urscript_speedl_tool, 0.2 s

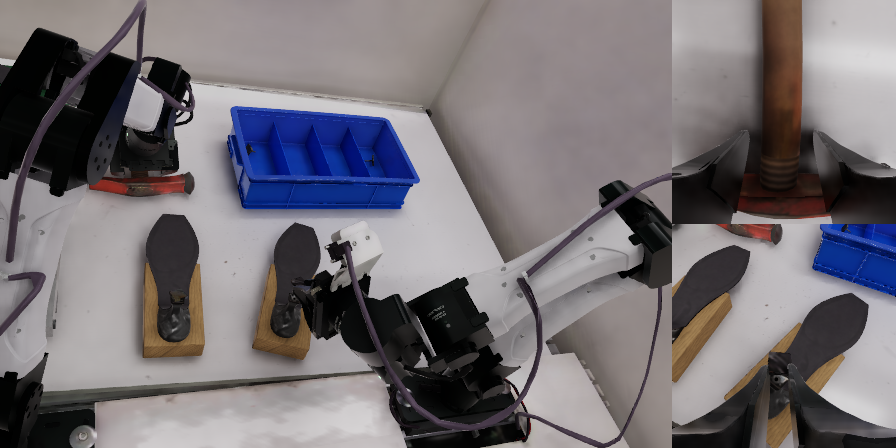R 140 585 451, -56 25 79, 79 -11 60, 15. L -139 696 720, -22 80 57, 94 0 35, 51. Camera 715, 22 69 69, 95 -30 0

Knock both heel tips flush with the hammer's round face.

speedl(in_tool([0.000, -0.002, -0.003, 0.00, 0.00, 0.00]), a=5) # right
rq_move(255) # right
speedl(in_tool([0.000, 0.000, 0.000, 0.00, 0.00, 0.00]), a=5) # left
rq_move(103) # left
